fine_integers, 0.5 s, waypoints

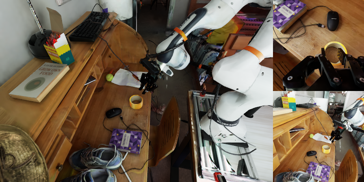R 412 -127 333, 44 39 -81, 68 -73 2, 35. Camera 327 443 925, 15 -68 -72, -98 -21 0
41245,-12716,33257,-26025,-10290,-8621,3539

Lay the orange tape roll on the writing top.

40832,-12734,33276,-26188,-10151,-8243,3574
